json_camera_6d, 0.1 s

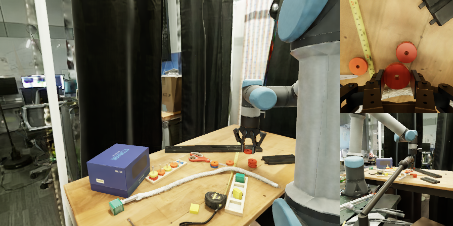R 347 158 848, 5 97 24, 81 10 -57, 33. Camera 466, -5 -97 -24
{"arm": {"position": [0.347, 0.158, 0.848], "rotation": [0.581, -0.224, 0.782, 0.813, 0.105, -0.573], "gripper": 0.033}}

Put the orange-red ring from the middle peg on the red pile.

{"arm": {"position": [0.369, 0.167, 0.857], "rotation": [0.581, -0.225, 0.782, 0.812, 0.102, -0.574], "gripper": 0.015}}
